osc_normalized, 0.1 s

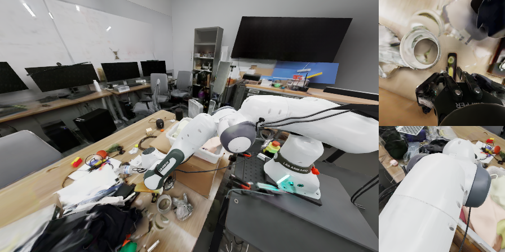R 603 342 16, -10 20 -98, 90 43 -1, 26. Camera 272 515 789, 39 -72 -58, -87 -49 2

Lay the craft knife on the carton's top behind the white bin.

[0.016, -0.025, 0.114, 0.002, -0.001, 0.044, 1.00]
